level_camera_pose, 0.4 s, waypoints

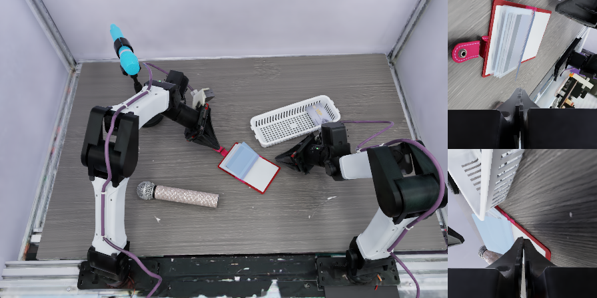R 148 933 492, -58 63 52, 47 78 -42, 0. L -43 882 512, 78 62 -14, 61 -79 -8, 0. Camera 960, -2 87 49, 100 2 0
R537733373442563552547578458000 L489720378578562486561421492000

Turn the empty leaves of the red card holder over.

R539737372444566551548576456000
